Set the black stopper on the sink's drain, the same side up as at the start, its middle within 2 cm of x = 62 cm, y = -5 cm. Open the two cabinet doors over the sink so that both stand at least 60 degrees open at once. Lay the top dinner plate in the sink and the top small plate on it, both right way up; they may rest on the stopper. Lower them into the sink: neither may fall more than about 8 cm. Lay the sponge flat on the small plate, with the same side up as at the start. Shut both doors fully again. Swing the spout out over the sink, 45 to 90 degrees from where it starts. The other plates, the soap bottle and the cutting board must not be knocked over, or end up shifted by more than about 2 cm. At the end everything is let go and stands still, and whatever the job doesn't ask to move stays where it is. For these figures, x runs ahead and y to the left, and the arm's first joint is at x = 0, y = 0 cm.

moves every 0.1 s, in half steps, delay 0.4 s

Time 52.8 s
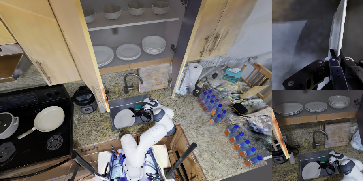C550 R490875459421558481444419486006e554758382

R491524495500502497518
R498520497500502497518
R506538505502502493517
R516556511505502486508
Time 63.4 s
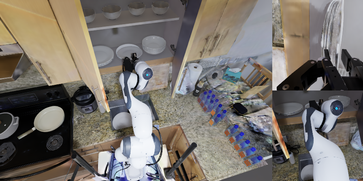C550 R492683485473538588489407536026e505698316

R501500512500498500486
R501504512500498500495
R503502510500500500495
R504486505500500500495
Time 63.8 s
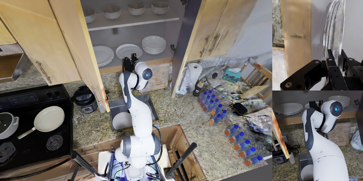C550 R492683485473537589489407536006e505698317

R504470499
R505456494
R506444488
R506444488
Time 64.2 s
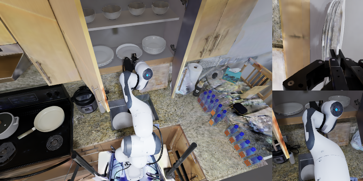C550 R492683486473537589489407535006e506698317

R507452490
R507462492
R508470494
R506472495
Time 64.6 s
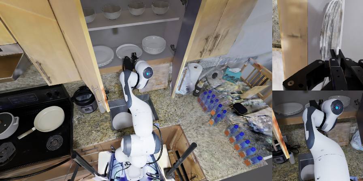C550 R492681486472538588488407536006e506698318

R508472494
R505474494
R504482495
R500490497
